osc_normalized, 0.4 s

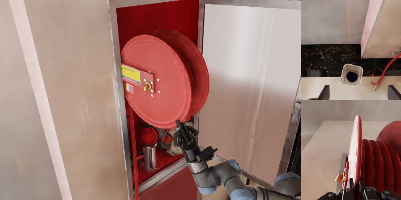R 351 -180 1512, 50 6 87, -1 -100 7, 11. L 366 344 1039, 45 -1 -89, -2 -100 0, 87. Camera -286 477 2069, 70 -56 -44, -64 -77 -4

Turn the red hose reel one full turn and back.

[-0.066, 0.007, 0.184, -0.002, 0.025, -0.009, 0.82, 0.000, 0.000, 0.000, 0.000, 0.000, 0.000, -1.00]
